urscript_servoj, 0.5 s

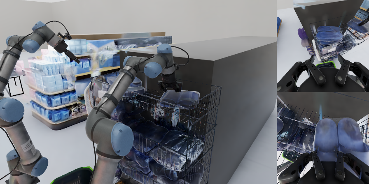R joints -83 -114 -28 -103 92 -14, 696 -361 1258, 41 8 -91, 32 -94 7, 58. L joints -69 -76 -51 -107 63 32, 427 205 1422, 65 -24 -72, -34 -94 0, 87. Camera -279 -1003 1648, 69 65 -31, 68 -73 0
servoj([-1.4571, -1.9960, -0.4843, -1.8005, 1.6047, -0.2426]) # right
rq_move(85) # right
servoj([-1.1962, -1.3333, -0.8960, -1.8603, 1.0970, 0.5530]) # left
rq_move(2) # left

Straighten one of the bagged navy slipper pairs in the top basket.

servoj([-1.4471, -1.9781, -0.5488, -1.7671, 1.5530, -0.0490]) # right
rq_move(201) # right
rq_move(0) # left
